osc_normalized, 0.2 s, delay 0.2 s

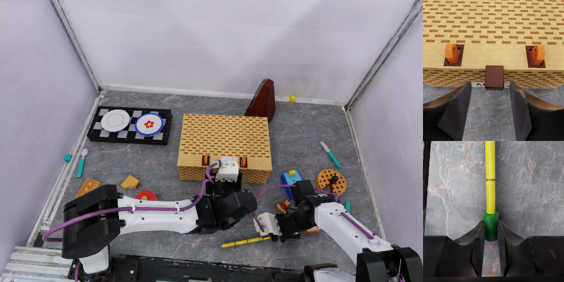R 144 -213 25, -14 51 -85, 97 26 0, 18. L 280 -28 153, 96 5 -27, 5 -100 2, 51. Camera -83 -12 884, 55 3 -83, 8 -100 2

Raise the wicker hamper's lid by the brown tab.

[0.001, 0.003, 0.002, 0.000, 0.000, 0.000, 1.00, 0.014, 0.000, -0.002, 0.000, 0.000, 0.000, -0.15]
